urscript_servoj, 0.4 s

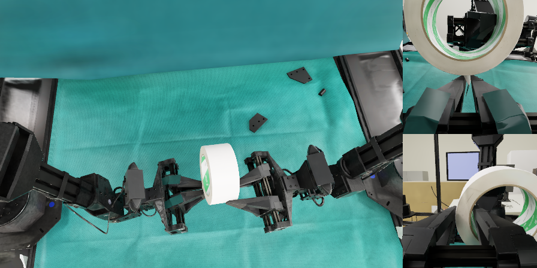R joints 5 20 52 0 -94 0, -58 -27 206, -12 92 37, 99 14 0, 19. L joints -10 24 51 -16 -84 0, -23 11 139, 10 -99 13, -99 -9 7, 3. Camera -195 28 780, 42 -1 -91, -8 -100 -2
servoj([0.0885, 0.3466, 0.9159, -0.0019, -1.6416, 0.0083]) # right
rq_move(183) # right
servoj([-0.1790, 0.4214, 0.8910, -0.2853, -1.4575, 0.0027]) # left
rq_move(243) # left

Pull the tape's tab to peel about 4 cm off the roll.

servoj([0.0868, 0.3455, 0.9138, 0.0005, -1.6406, 0.0062]) # right
rq_move(255) # right
servoj([-0.0142, 0.4832, 0.9093, -0.0570, -1.5269, 0.2340]) # left
rq_move(255) # left
